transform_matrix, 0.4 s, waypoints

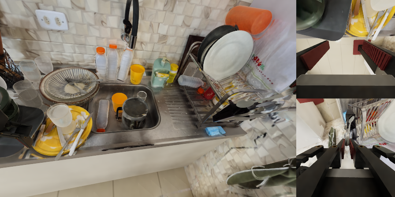R 323 -318 566, 10 -49 -87, 95 -22 24, 12. L 376 454 263, 0 -1 -100, -3 -100 1, 86. Camera 161 179 721, 62 -29 -73, -20 -96 21
right matrix: 0.309 0.946 0.100 0.323 0.844 -0.224 -0.487 -0.318 -0.438 0.235 -0.867 0.566; gripper: 0.012
left matrix: 1.000 -0.026 0.001 0.376 -0.026 -1.000 -0.013 0.454 0.001 0.013 -1.000 0.263; gripper: 0.086

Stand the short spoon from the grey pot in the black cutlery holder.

right matrix: 0.269 0.956 0.119 0.330 0.852 -0.178 -0.493 -0.337 -0.450 0.234 -0.862 0.517; gripper: 0.000
left matrix: 1.000 -0.026 0.001 0.376 -0.026 -1.000 -0.012 0.454 0.001 0.012 -1.000 0.263
